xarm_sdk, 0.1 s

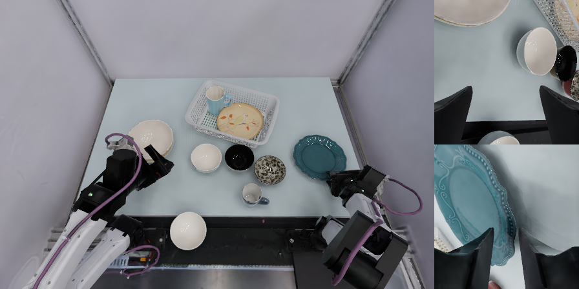R 225 -398 30, 64 -21 -73, -76 -13 -63, 32. L 199 219 160, 74 -20 -64, 24 -81 53, 88. Camera -119 13 856, 51 2 -86, 1 -100 -2
right.set_servo_cartesian([224.7, -397.8, 29.6, -139.2, -14.1, -92.5])
right.set_gripper_position(314)
left.set_servo_cartesian([198.5, 219.5, 160.3, 140.2, -33.9, 41.3])
left.set_gripper_position(850)

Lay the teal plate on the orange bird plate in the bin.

right.set_servo_cartesian([235.7, -396.7, 26.7, -138.8, -14.5, -92.4])
right.set_gripper_position(311)
left.set_servo_cartesian([198.5, 219.5, 160.3, 140.1, -33.9, 41.4])
